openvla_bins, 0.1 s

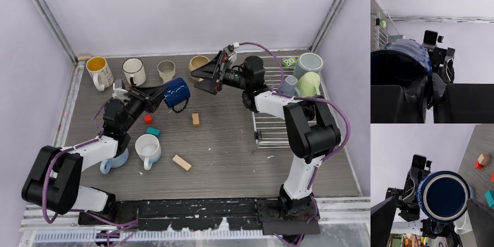R 38 -153 884, -93 -30 22, 14 25 96, 89. L -72 -118 862, 55 -76 35, -12 -48 -87, 7. Camera 942, -5 -50 -87

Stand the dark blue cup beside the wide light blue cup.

129 127 128 128 128 128 255 120 130 126 127 122 132 0
